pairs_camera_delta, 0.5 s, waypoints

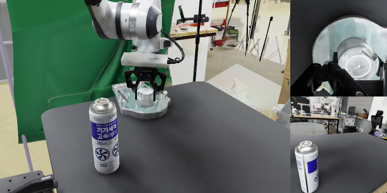R 2 4 904, 0 90 44, -99 -8 15, 57. Camera 442, 0 -90 -43

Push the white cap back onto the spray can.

position x=+0 y=-38 z=-22 rotation rx=+0.1 ry=+0.0 rz=+0.0 grip=-40
